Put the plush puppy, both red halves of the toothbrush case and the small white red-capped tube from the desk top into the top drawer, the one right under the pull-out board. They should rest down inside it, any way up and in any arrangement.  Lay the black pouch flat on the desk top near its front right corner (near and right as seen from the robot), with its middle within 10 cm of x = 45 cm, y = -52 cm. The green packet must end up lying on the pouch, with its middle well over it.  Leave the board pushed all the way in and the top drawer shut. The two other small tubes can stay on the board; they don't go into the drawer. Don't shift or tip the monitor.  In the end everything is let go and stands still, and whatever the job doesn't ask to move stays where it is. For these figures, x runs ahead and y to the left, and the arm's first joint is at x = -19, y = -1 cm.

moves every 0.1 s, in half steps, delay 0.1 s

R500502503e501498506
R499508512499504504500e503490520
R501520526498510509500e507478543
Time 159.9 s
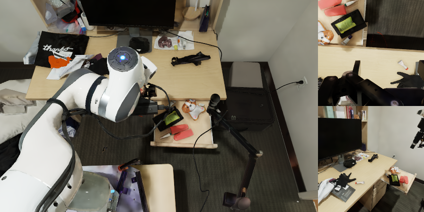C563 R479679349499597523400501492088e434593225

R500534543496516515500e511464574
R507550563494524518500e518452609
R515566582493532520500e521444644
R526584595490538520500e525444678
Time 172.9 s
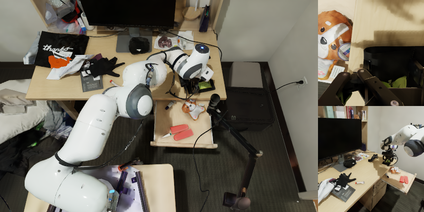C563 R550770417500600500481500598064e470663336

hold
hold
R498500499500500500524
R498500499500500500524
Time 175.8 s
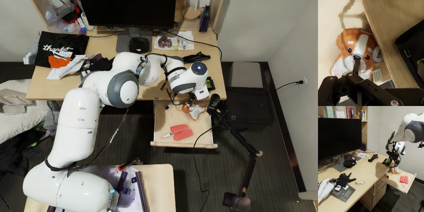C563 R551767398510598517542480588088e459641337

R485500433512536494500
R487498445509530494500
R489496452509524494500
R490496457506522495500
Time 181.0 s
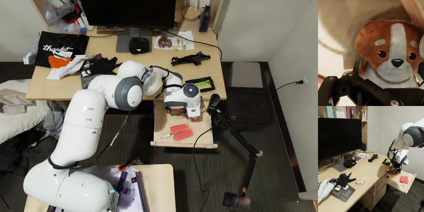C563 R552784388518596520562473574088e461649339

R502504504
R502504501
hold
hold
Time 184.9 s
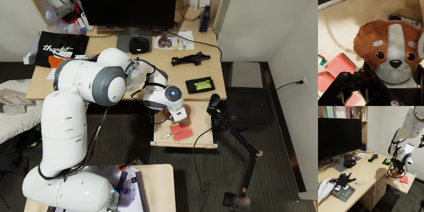C563 R521768377508597523531476592063e451620330

R443456529503442500490
R442458534503442500490
R436460542502444501490
R430462549502448501490
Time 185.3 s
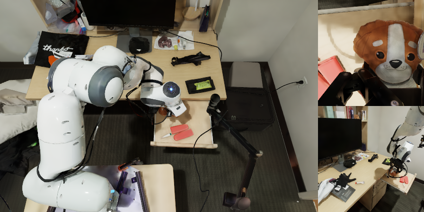C563 R513764382501597524506476597062e449616328

R425466559503460500490
R426470567503470500490
R427472573503478500490
R448478558503486500490
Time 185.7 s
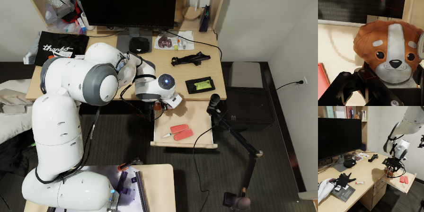C563 R503762391497597524489476596062e445615327

R453480562503490500490
R453484568503490500490
R451484578503490500490
R462488567503492500490
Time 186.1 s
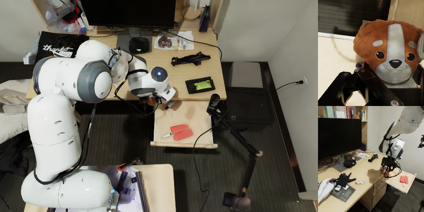C563 R495760399496597524484475596062e441615328

R459494570503492500490
R458498571501492498490
R456500577500492500490
R464502571501492498490
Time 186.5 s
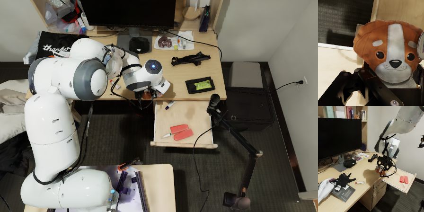C563 R488758406494597525481475595062e438615329

R470508563501494498490
R479514554
R485516546501496498490
R494522538
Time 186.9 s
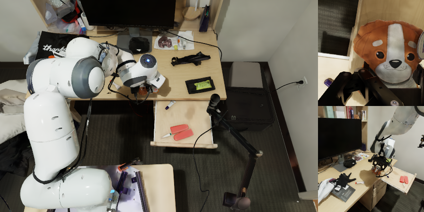C563 R482759414494597524478475594062e435618331

R497524530
R501524526
R500522523
R502520524
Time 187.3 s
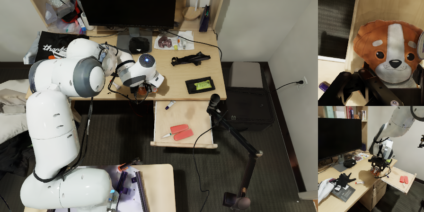C563 R481763415494597523477476594062e435621333

R502520524
R503518525
R505512524
R506506522
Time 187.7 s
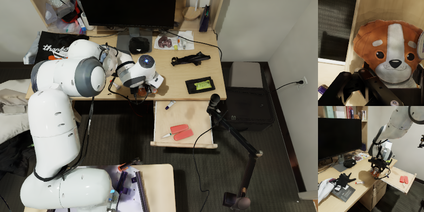C563 R481766416494597522476477594062e435623334

R506502522
R506498522
R505498524
R506498522
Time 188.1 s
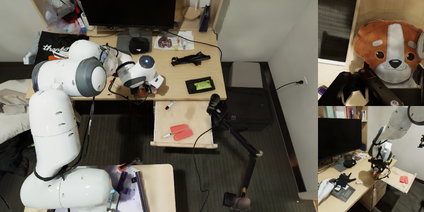C563 R481766416494597522476477594062e435624335

R505500519
R508500513
R505502506
hold
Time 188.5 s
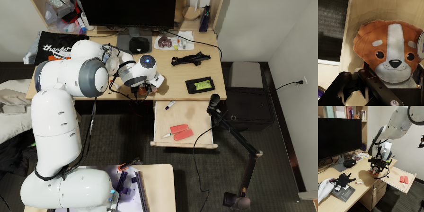C563 R481766418493597525478474594062e436624335

hold
hold
hold
hold
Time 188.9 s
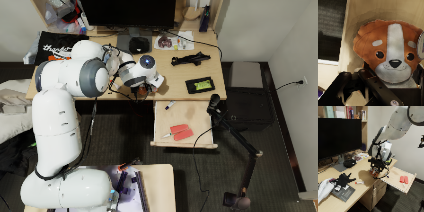C563 R481766419494597525478474594062e437625335

hold
R500498500500498500525
R500498500500498500525
R500498500500500500525
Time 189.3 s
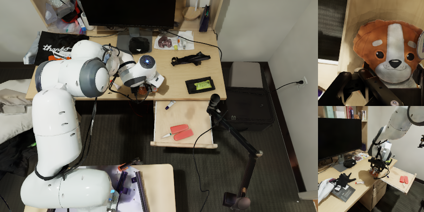C563 R481766419494597525477474594066e437625335

R500498497499500502519
R500498497499500502509
hold
hold
